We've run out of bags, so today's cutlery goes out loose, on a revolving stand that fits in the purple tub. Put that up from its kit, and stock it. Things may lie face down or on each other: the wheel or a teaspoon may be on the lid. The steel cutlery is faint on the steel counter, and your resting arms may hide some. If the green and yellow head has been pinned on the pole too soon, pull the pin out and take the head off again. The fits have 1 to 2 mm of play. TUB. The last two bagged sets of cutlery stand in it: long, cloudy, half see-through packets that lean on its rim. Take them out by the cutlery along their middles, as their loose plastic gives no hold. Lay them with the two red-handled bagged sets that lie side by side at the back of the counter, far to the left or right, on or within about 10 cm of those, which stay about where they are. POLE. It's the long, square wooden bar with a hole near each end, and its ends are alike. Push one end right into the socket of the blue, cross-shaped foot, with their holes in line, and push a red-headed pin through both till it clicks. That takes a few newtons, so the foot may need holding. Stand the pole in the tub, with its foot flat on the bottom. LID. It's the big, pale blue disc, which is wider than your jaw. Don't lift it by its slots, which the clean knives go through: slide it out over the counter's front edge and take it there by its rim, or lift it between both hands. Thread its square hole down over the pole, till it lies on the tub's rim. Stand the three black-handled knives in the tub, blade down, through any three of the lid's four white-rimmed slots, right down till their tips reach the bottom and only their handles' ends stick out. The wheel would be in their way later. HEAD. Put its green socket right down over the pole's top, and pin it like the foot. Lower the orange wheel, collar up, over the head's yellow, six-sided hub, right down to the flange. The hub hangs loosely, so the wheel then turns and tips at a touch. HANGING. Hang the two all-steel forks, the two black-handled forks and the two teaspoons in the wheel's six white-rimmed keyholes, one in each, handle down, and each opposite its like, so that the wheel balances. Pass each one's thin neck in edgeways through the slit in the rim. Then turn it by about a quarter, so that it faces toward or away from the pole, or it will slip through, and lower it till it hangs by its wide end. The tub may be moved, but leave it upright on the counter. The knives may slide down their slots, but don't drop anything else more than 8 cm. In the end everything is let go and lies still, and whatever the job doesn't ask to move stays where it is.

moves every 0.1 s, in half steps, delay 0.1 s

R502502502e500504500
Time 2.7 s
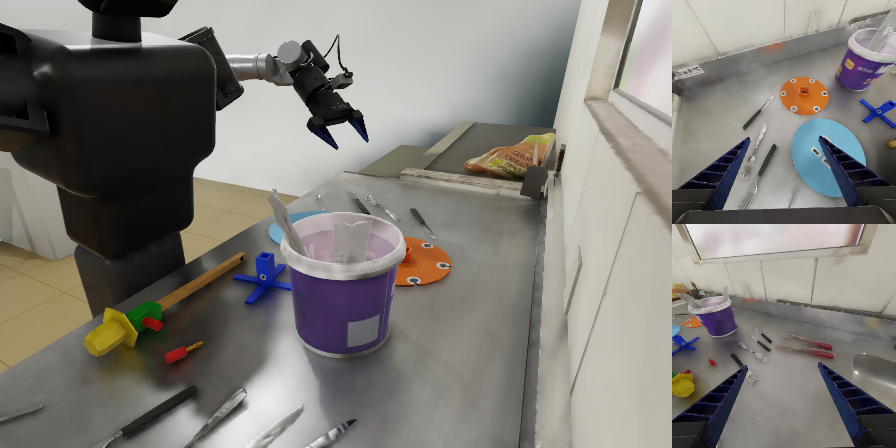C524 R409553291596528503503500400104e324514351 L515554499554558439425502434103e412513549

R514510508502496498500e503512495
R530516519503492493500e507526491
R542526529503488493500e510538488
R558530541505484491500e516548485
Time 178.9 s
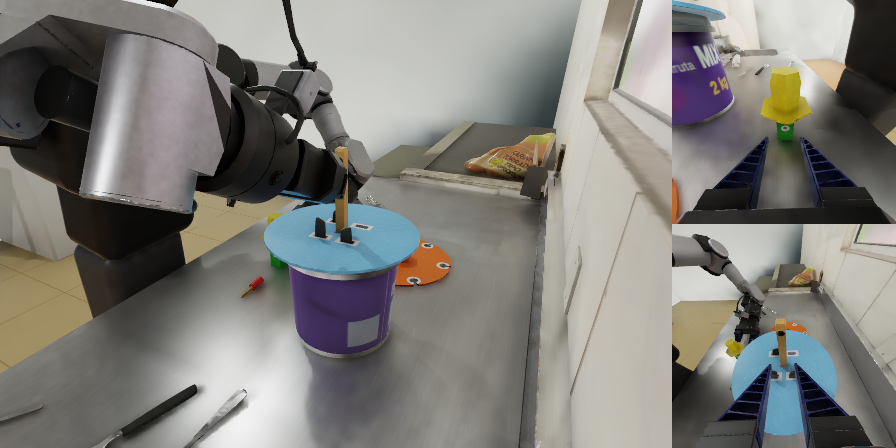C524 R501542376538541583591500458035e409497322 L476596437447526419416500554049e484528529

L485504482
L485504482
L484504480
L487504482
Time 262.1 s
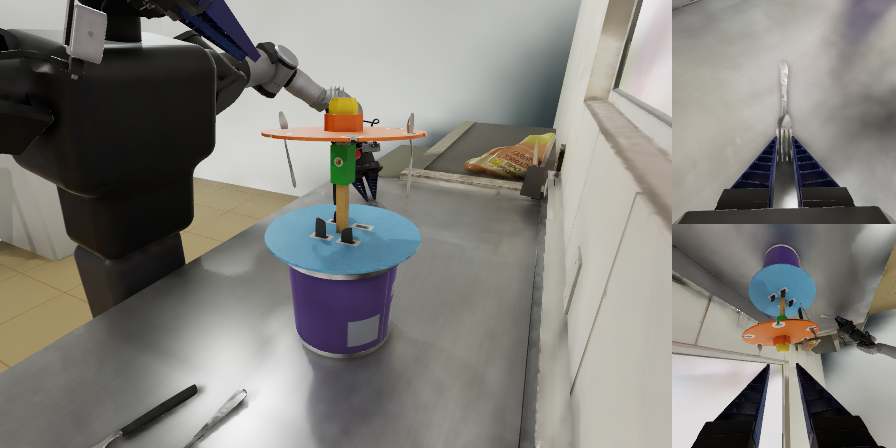C524 R479501369560570538446501584040e374477325 L530602526529571435409499459023e460513548

L500440498
L496444499
L496468499
L498492500
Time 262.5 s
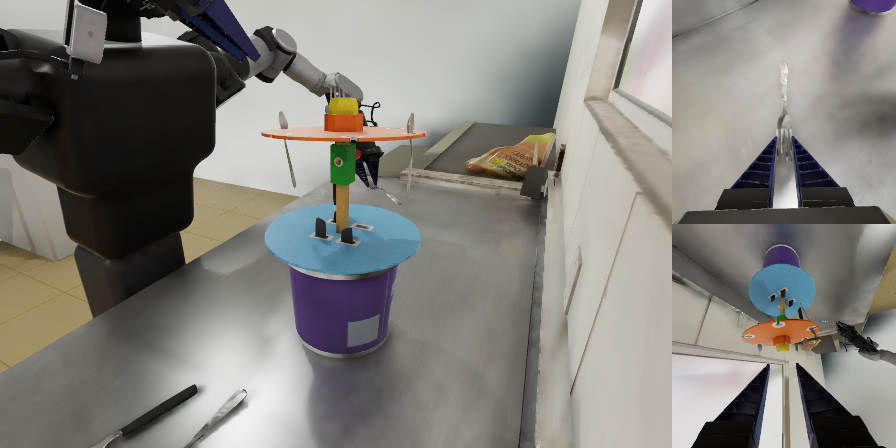C524 R479501369560570538446501584040e374477325 L530591526529571435409500459023e459504547

hold
hold
hold
hold
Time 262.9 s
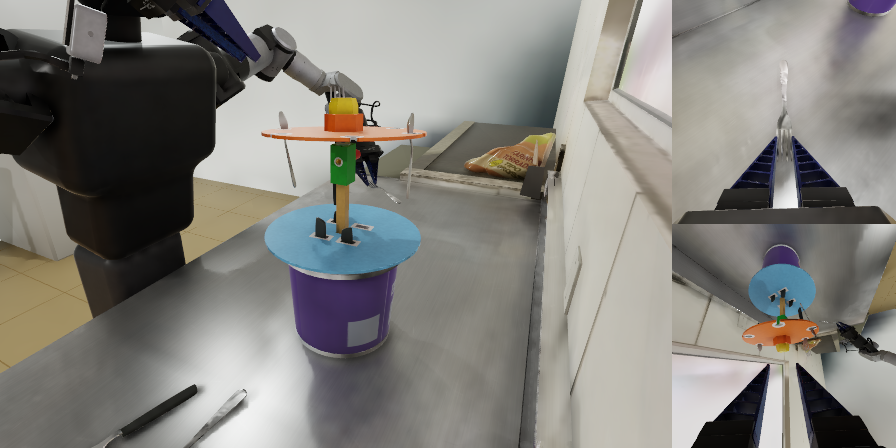C524 R479501369560570538446501584040e374477325 L530590526529571435409499459023e460503547

L513492484503510493490e508496497
L542472438511534480490e528486485
L578440375522566460490e554470471
L602404314530594438490e571452451
L601370272537614421490e576436434
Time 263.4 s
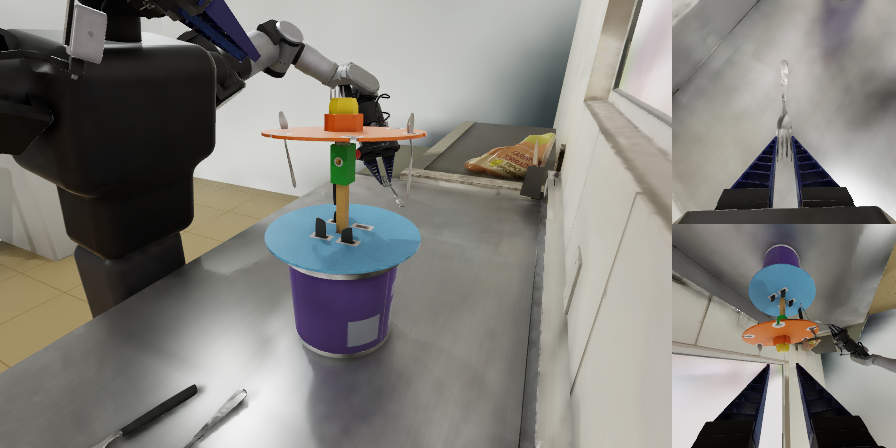C524 R479501369560570538446501584040e374477325 L541582508521574436403524495023e467498542

L582338241544628403490e569420417
L546316220547634393490e553408406
L514382333524576437490e523442443
L484382334525576433490e508440442
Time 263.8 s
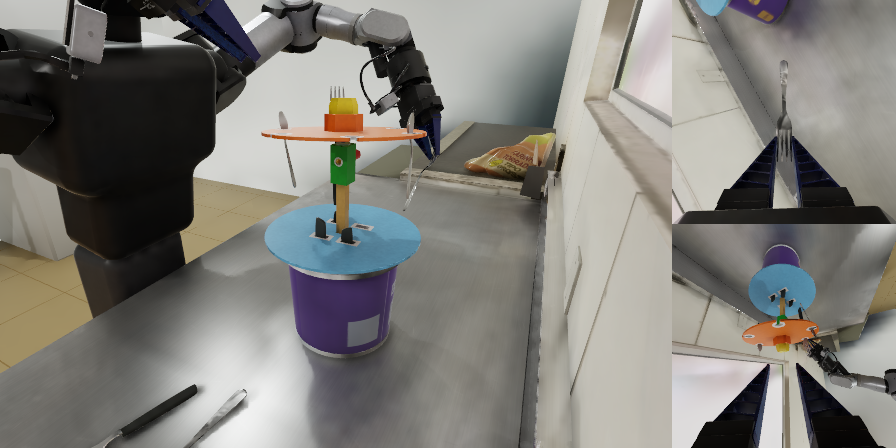C524 R479501369560570538446501584040e374477325 L556553462520580444463559572023e480483527

L458350288541608398490e500416419
L456374333521574434490e496440442
L440410372521560442490e486452454
L416398350531578420490e477440439
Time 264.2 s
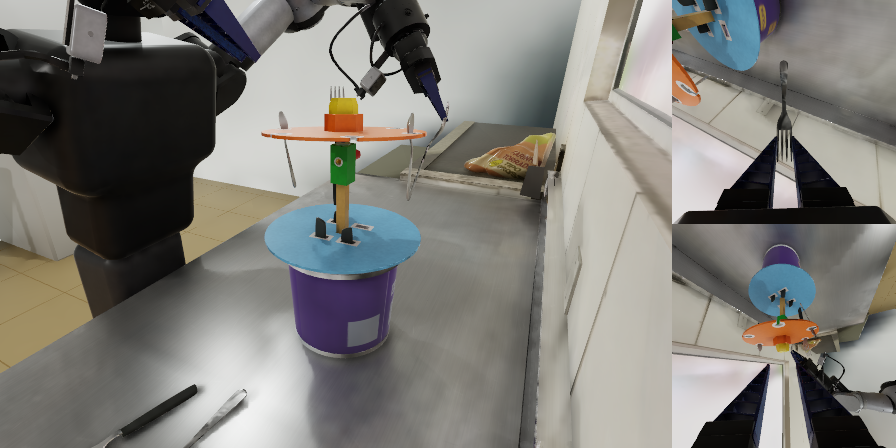C524 R479501369560570538446501584040e374477325 L549526424532578446544539581023e480469513

L392392342524576427490e470442440
L433448418515542457490e480468467
L473482470506516485490e492488489
L493498495
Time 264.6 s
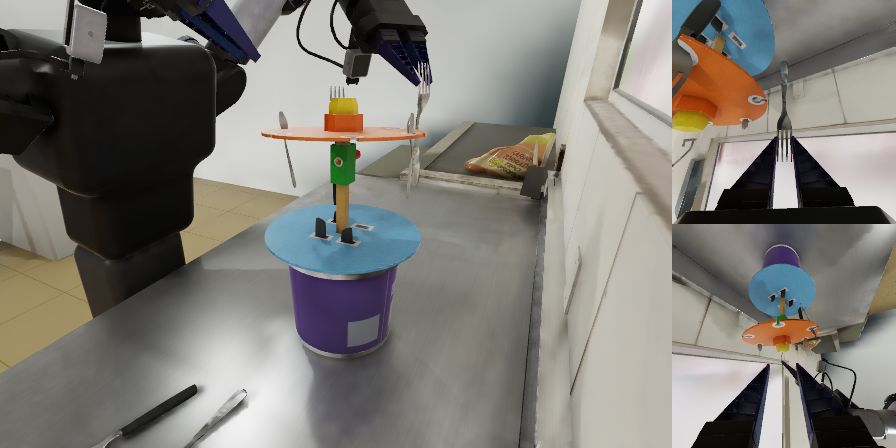C524 R479501369560570538446501584040e374477325 L534510401540571442582501557023e476460504

hold
hold
hold
L495506497
L491510493
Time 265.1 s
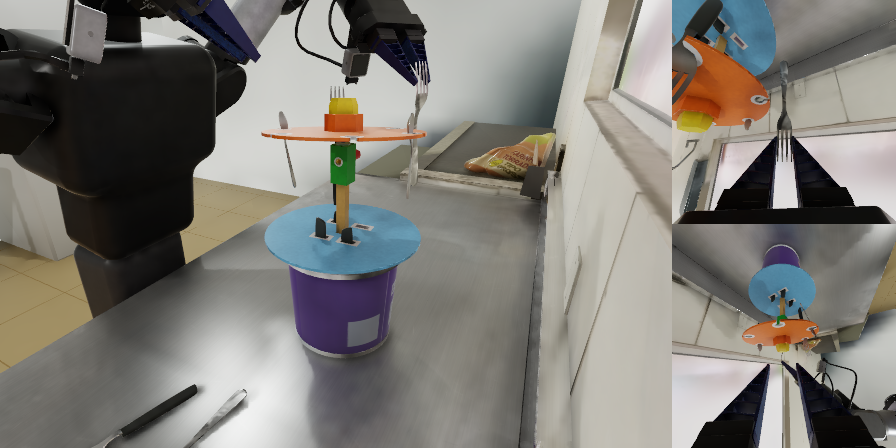C524 R479501369560570538446501584040e374477325 L533510400540571442582500557023e476460504

L488512492
L488510492
L488508492
L488508492
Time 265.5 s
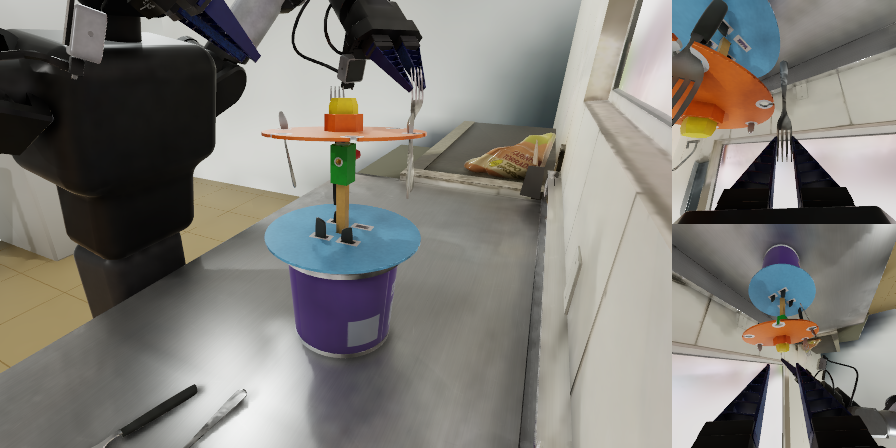C524 R479501369560570538446501584040e374477325 L531512399540571442582500557023e475459503

L491506493
L491502495
L491500493
L491500493
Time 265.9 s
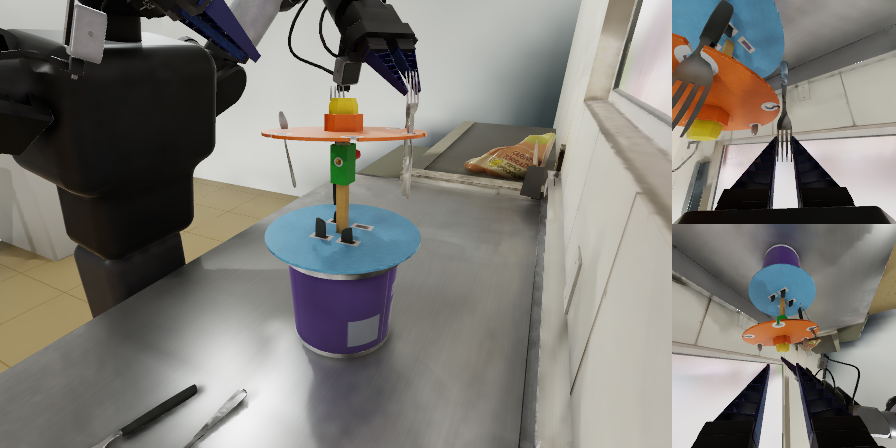C524 R479501369560570538446501584040e374477325 L529513398540571442582500557023e475459502

L493500495
L493498495
L493500495
L493500495
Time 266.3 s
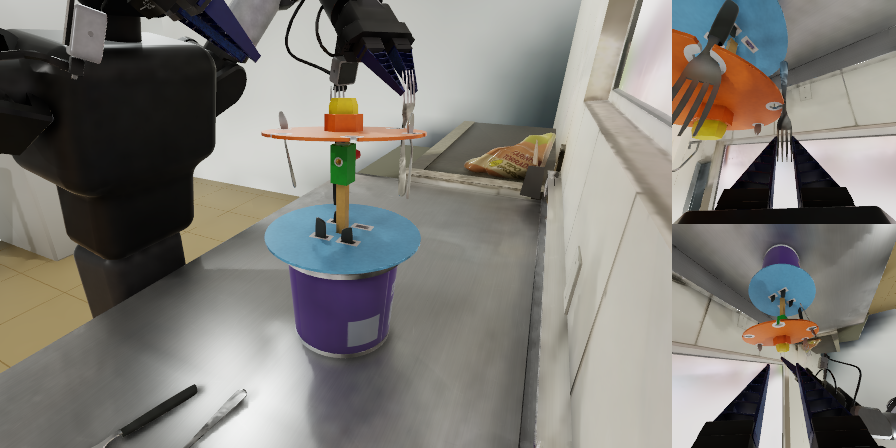C524 R479501369560570538446501584040e374477325 L528513397540571442582500557023e474458501

L493500495
L493500495
L495500497
L495500497
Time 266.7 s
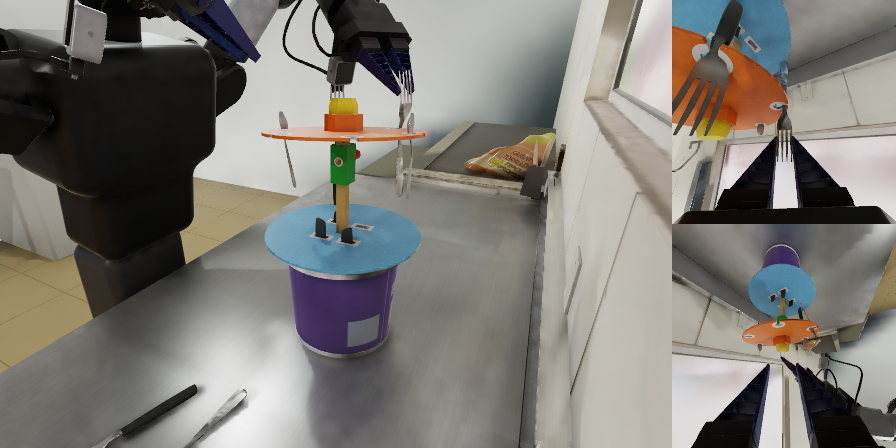C524 R479501369560570538446501584040e374477325 L527513396540571442582500557023e473457501

L493500495
L491500495
L493498495
L493498495
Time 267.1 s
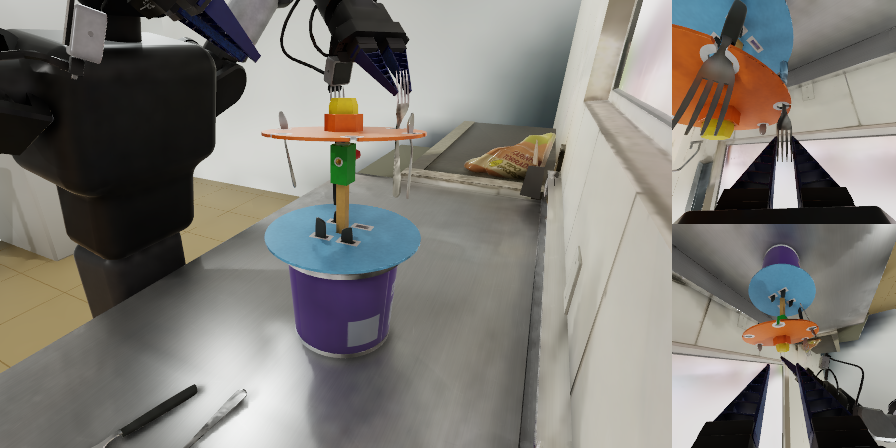C524 R479501369560570538446501584040e374477325 L526513395540571442582500557023e473457500

L495500497
L498500498
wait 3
L489500508500514500490
L483500517500526500490
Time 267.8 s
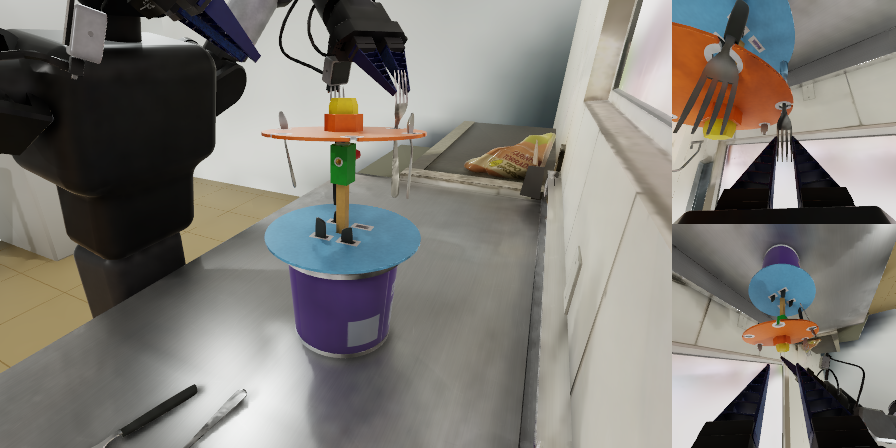C524 R479501369560570538446501584040e374477325 L525513395540571442582500557023e473457500

L487502518498522502490
L482502515498522502490
L479502518500528502490
L485502517500522502490
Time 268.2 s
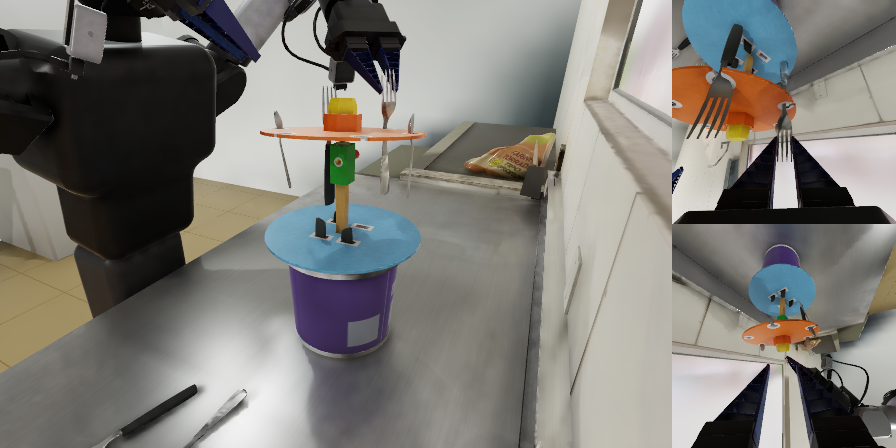C524 R479501369560570538446501584040e374477325 L520513399526571435593500537023e477464509

L488500514498520500490
L480504514498526500490
L484506513498522502490
L484508513500522502490
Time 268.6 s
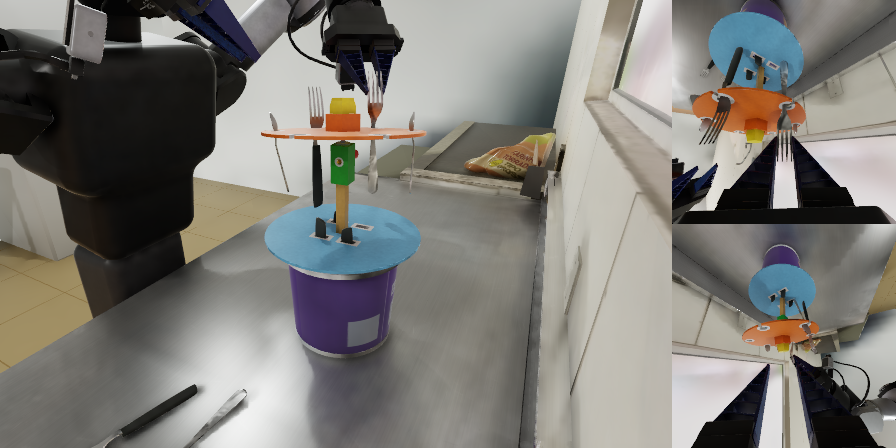C524 R479501369560570538446501584040e374477325 L516514402514571431598500519023e480469513

L480508514500524502490
L482510513498522502490
L482510511498524500490
L480512512500526500490
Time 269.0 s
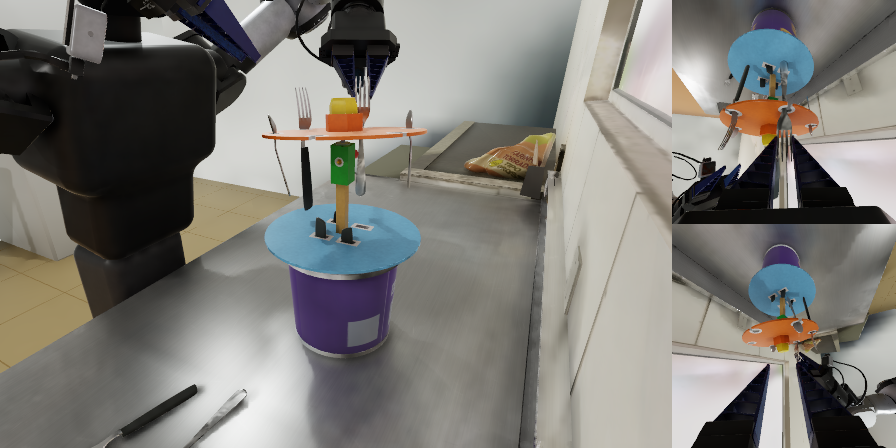C524 R479501369560570538446501584040e374477325 L511516404500571429600500500023e482472515

L480510512500522502490
L491504506500510502518
L500500502500502502518
L500500500500500500513
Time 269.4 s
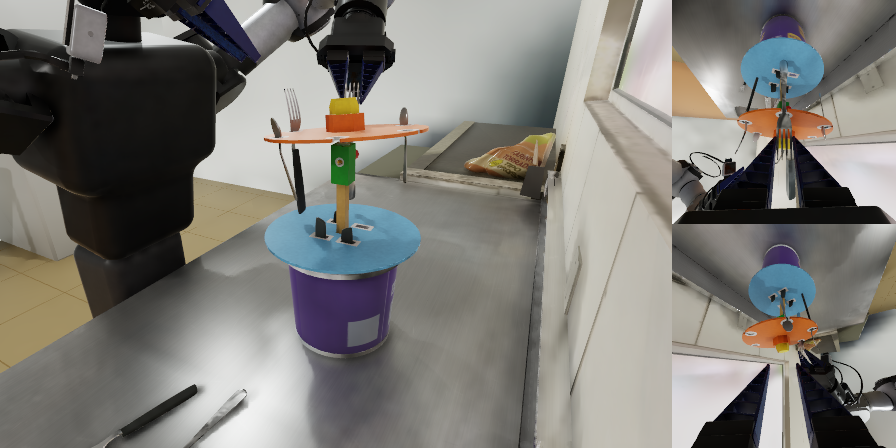C524 R479501369560570538446501584040e374477325 L508517406491571430599500488032e483474515

hold
hold
hold
hold
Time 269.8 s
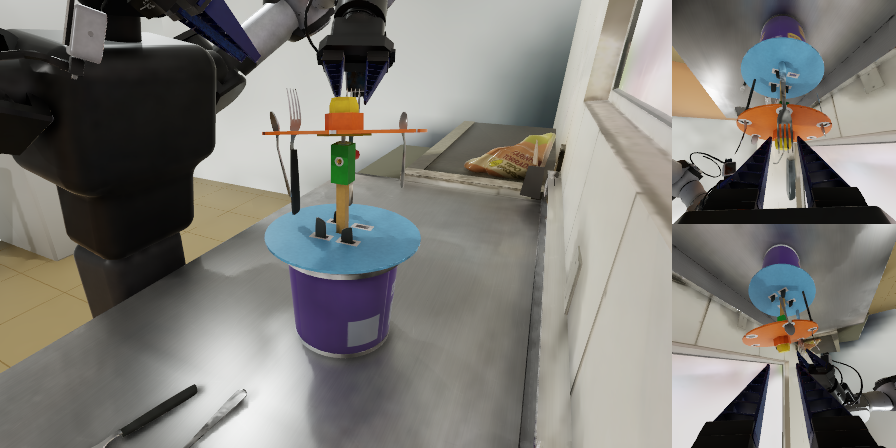C524 R479501369560570538446501584040e374477325 L508518406491571430599500488039e483474515

L503468516
L505436530
L509418529
L507420529
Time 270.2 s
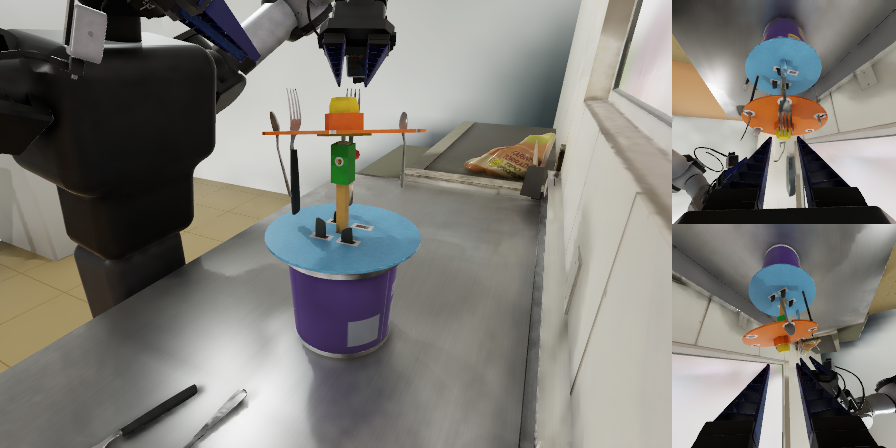C524 R479501369560570538446501584040e374477325 L508512409491572431599501488039e482473516

L505452517
L503484504
hold
hold
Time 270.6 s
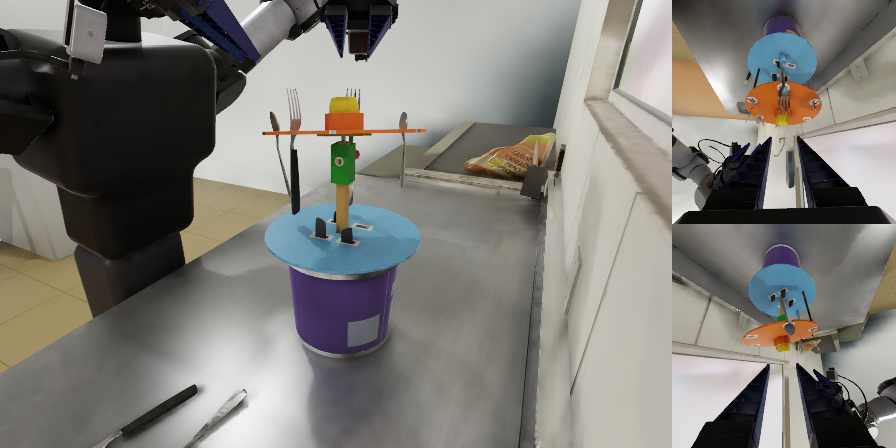C524 R479501369560570538446501584040e375477325 L509502413491571430599500488039e481472516

R501506496505504503500e502500500
R504522487516512513500e506502497
R510548474531524529500e513506496
R513574459546536543500e523508492
R511596447556548555500e527512489
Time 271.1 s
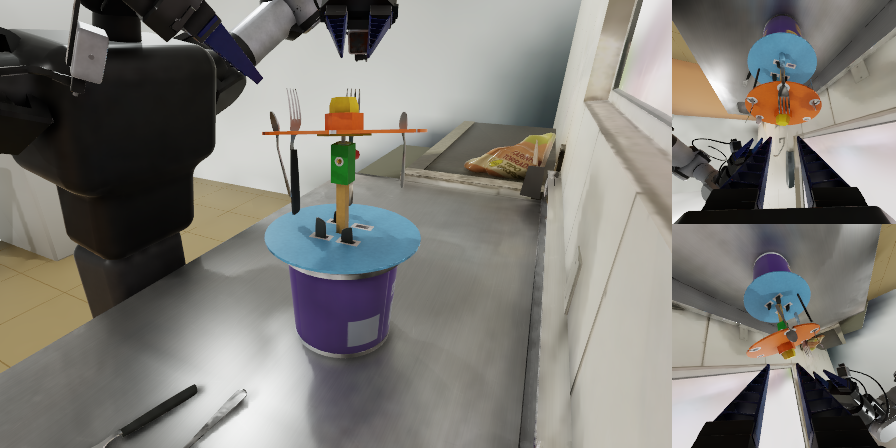C524 R481508366555572543458479588040e376478325 L509502413491571430599500488039e481472516

R507614434564558564500e529518489
R500630427567566570500e530524487
R488644417567574574500e530528485
R475654413566580578500e528534485
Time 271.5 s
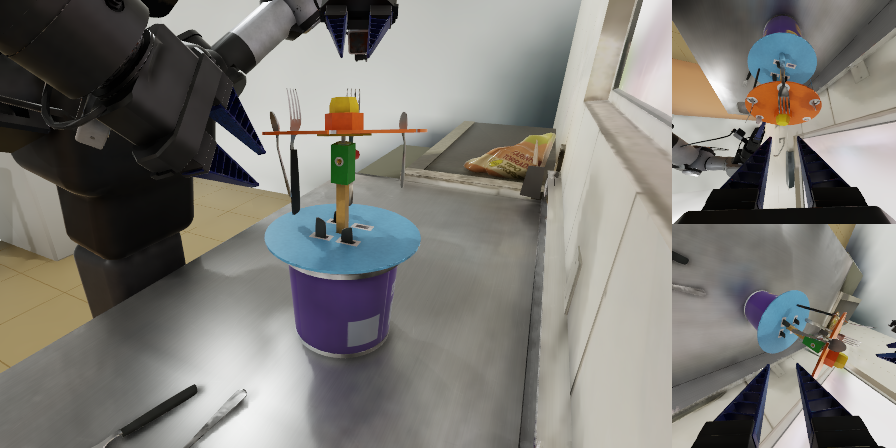C524 R482532352542571557519432571040e382482322 L509502413491571430599500488039e481472516

R462660409560582579500e528538485
R446660410556582578500e524540486
R432656412549582575500e520542486
R423648416540578568500e514542487
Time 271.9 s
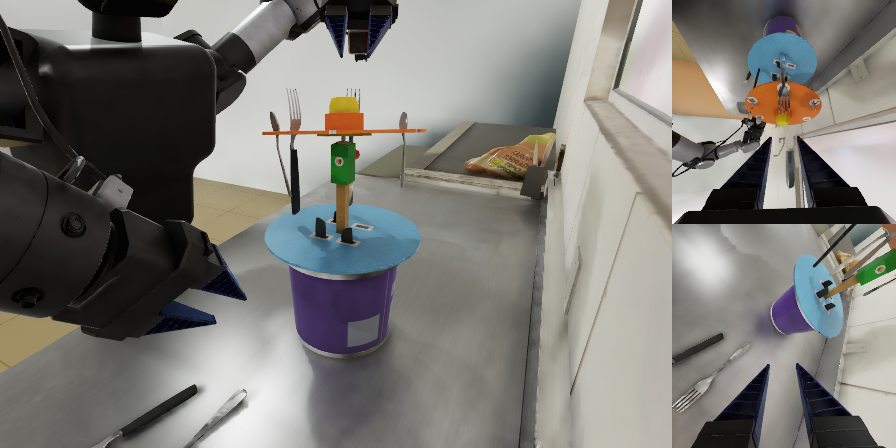C524 R473564334540566563583445505040e388490319 L509502413491571430599500488039e481472516

R416630425533570561500e510540490
R418612435527560552500e509538492
R427590450521548543500e505532493
R441566463514536532500e501524496
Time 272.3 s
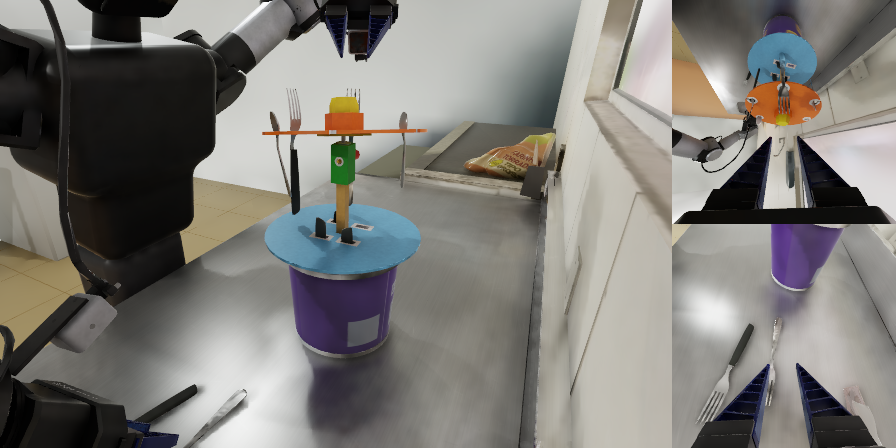C524 R457589320542569559587488453040e390497317 L509502413491571430599500488039e481472516

R464538480505520517500e500512498
R485516492501508508500e500504500
R496504499
hold
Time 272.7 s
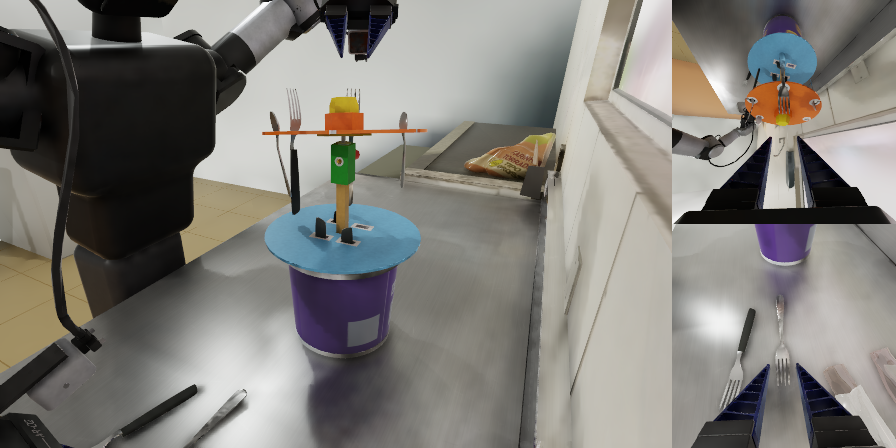C524 R451596316541571557581500441040e390500317 L509502413491571430599500488039e481472516

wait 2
R500512500
R500522502500498500500
R503524504
R502524502
